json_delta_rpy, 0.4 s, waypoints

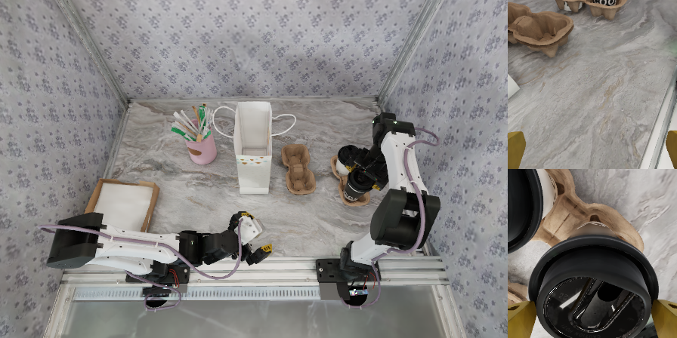R 263 -360 150, 1 0 -100, -68 -73 -1, 77. L 92 -21 117, 46 -75 -49, -86 -52 -1, 93. Camera -166 -11 952, 50 1 -87, 0 -100 -1

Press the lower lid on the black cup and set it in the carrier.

{"right": {"position": {"x": -4.4, "y": 0.8, "z": -17.5}, "rotation": {"roll": 0.4, "pitch": 1.5, "yaw": -0.5}, "grip": 0.78}, "left": {"position": {"x": 0.0, "y": 0.1, "z": -0.2}}}
